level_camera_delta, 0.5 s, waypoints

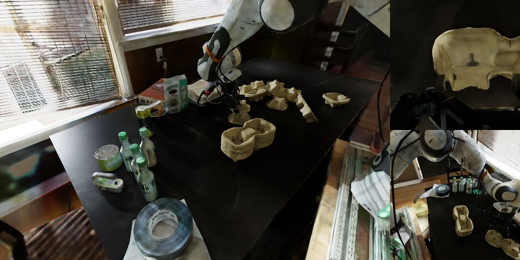R 198 483 842, 42 91 -8, 23 -2 97, 83. Camera 540, -2 58 81, 100 4 0

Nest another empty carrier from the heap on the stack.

R509530492499498505499
